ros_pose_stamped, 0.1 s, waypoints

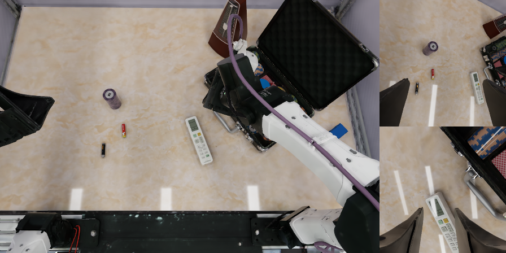R 338 -104 115, 56 22 -80, -16 -92 -37, 41. L 236 265 322, 89 -14 -44, 10 -88 47, 93. Camera 45 -30 779, 31 -1 -95, -1 -100 1
right_pose: {position: {x: 0.3375, y: -0.1037, z: 0.1148}, orientation: {x: -0.938, y: 0.132, z: -0.279, w: 0.157}}
right_gripper: {position: 0.0408}
left_pose: {position: {x: 0.2362, y: 0.2649, z: 0.3216}, orientation: {x: 0.831, y: 0.167, z: 0.498, w: 0.184}}
left_gripper: {position: 0.0934}

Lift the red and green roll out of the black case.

right_pose: {position: {x: 0.3140, y: -0.2241, z: 0.1132}, orientation: {x: -0.917, y: 0.396, z: -0.043, w: -0.029}}
right_gripper: {position: 0.0403}
left_pose: {position: {x: 0.2362, y: 0.2648, z: 0.3218}, orientation: {x: 0.831, y: 0.167, z: 0.498, w: 0.184}}
